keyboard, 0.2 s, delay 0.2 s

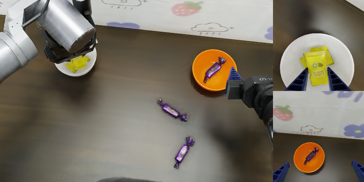R 254 650 280, -3 59 81, 100 1 3, 103. L -162 818 389, -9 97 23, 92 -1 39, 34. Camera 880, 0 94 34, 100 0 0

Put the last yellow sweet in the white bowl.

R> a13 f16 s14 k1 e1 x41 L> z15
